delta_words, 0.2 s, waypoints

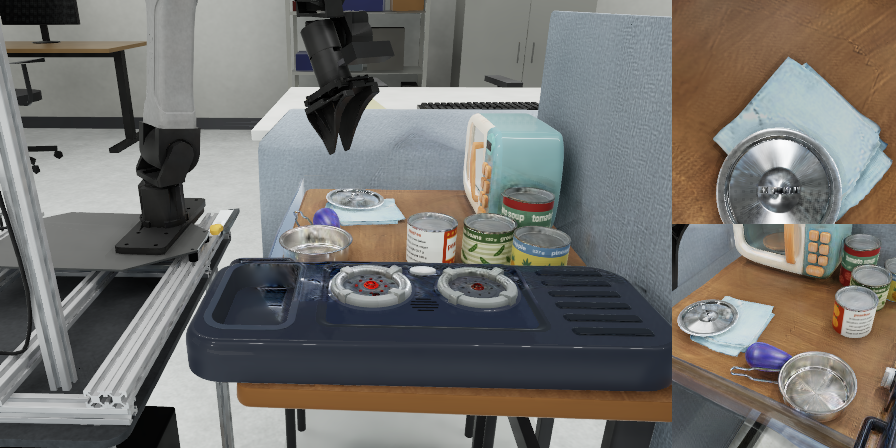R 2 231 936, 33 88 -34, -69 -2 -72, 35. Camera 329, 0 37 93, 100 0 0

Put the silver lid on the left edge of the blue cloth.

R up 1 tipaway 0
